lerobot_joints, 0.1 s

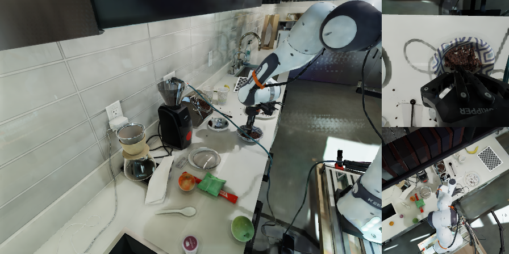R joints -10 28 -25 -125 20 149 -49, 448 -328 39, -2 -2 -100, 0 100 -2, 8. Camera 348 574 640, 39 -74 -55, -90 -44 -3
{"j1.pos": -10.0, "j2.pos": 27.9, "j3.pos": -24.5, "j4.pos": -124.9, "j5.pos": 19.7, "j6.pos": 148.9, "j7.pos": -49.1, "grip.pos": 9}

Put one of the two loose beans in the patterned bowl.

{"j1.pos": -9.5, "j2.pos": 25.2, "j3.pos": -24.8, "j4.pos": -127.4, "j5.pos": 20.9, "j6.pos": 149.0, "j7.pos": -47.4, "grip.pos": 25}
